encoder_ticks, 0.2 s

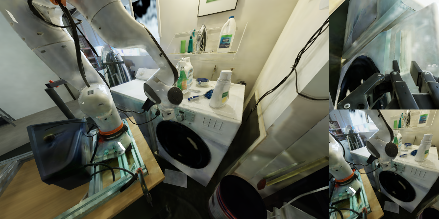R joints 0 -13 -26 -164 54 122 -13, 315 38 69, 13 76 -64, 77 32 54, 25. Camera 78 -484 446, 39 73 -56, 86 -51 -6
2053,1899,1755,176,2660,3439,1898,25

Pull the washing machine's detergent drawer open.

2091,2090,1733,179,2939,3361,1737,22
